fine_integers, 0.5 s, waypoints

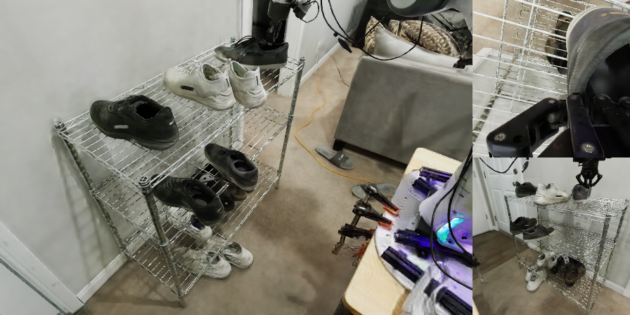R 756 -255 226, 14 5 -99, -33 94 0, 9. Camera 178 677 634, 46 -58 -68, -78 -63 1
75586,-25463,22592,-5031,29558,383,902

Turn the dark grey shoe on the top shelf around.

75376,-24608,22735,-1547,29983,277,2
